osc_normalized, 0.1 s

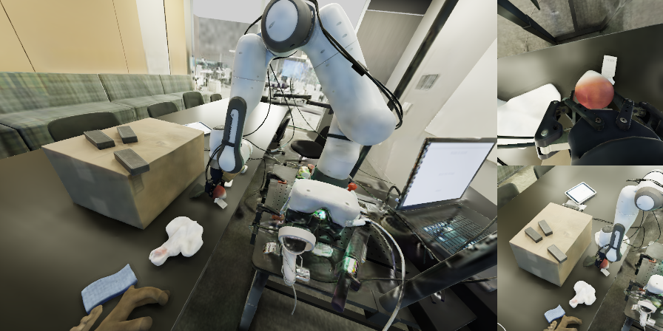R 446 8 35, 1 0 -100, 21 98 0, 88. Camera 196 563 595, 17 -83 -53, -95 -29 15

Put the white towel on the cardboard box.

[0.012, -0.037, 0.151, -0.003, -0.014, 0.063, -0.91]
